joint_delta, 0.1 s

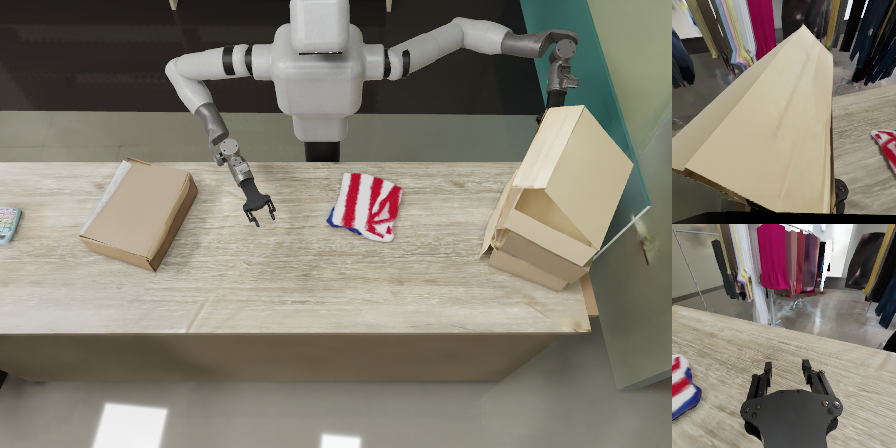R joints -37 50 -7 -128 34 -4 -6, 386 -164 141, 88 46 -13, 46 -89 1, 45. L joints 73 49 -98 -82 -54 27 -72, 238 656 341, 92 -17 -35, -19 -98 0, 0. Camera 1143 53 1573, -46 0 -89, 0 100 0

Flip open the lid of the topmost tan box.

R500499499500500500500501 L524509480498516524498540
